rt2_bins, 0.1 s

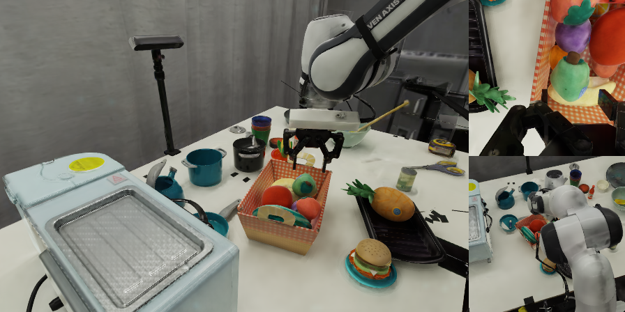R 606 -53 137, -2 -1 -100, 88 47 -2, 68. Camera 362 545 502, 56 -68 -47, -77 -64 1

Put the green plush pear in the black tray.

0 128 128 124 127 128 127 59
